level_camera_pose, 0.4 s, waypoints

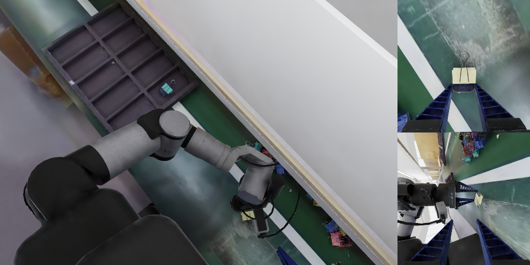R 248 872 -120, -43 36 83, 17 93 -32, 48. L 171 976 3, 6 94 -33, -98 -1 -20, 45. Camera 1015, 0 96 28, 100 0 0
R562718220457536583517593468048 L543744251506594467402499480045

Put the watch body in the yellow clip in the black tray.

L541739250507594466402500481000
